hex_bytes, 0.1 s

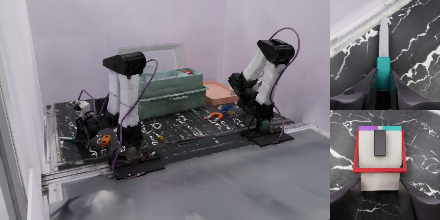R 461 564 1435, 57 58 58, 72 -1 -70, 49. L -375 562 1096, -89 37 28, 30 0 95, 18. Camera 583, 0 37 93, 100 0 0

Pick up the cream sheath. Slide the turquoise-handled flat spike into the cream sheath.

8447E97D281B8027FDF088498087E47F68047F6FFF
